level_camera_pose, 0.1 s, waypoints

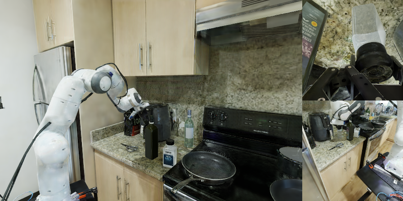R -6 388 1175, 44 90 1, 2 -2 100, 55. Camera 562, 0 14 99, 100 1 0
R498597544544590501502498600055

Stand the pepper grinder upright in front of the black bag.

R497589543542591499502500600015
